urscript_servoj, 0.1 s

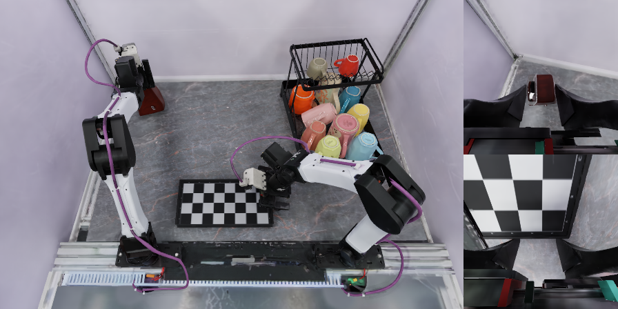R joints 43 93 49 -32 -14 -44, 194 -94 29, 0 34 -94, 100 -1 -1, 86. L joints 7 124 95 5 -6 -2, 612 401 159, 89 22 -40, 24 -97 -1, 63. Camera -171 20 942, 50 3 -87, 1 -100 -3
servoj([0.7587, 1.6270, 0.8585, -0.5672, -0.2436, -0.7648]) # right
rq_move(3) # right
servoj([0.1222, 2.1580, 1.6622, 0.0813, -0.1070, -0.0323]) # left
rq_move(72) # left

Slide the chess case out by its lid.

servoj([0.7595, 1.6268, 0.8541, -0.5692, -0.2414, -0.7634]) # right
rq_move(0) # right
servoj([0.1236, 2.1511, 1.6577, 0.0850, -0.0969, -0.0312]) # left
rq_move(188) # left
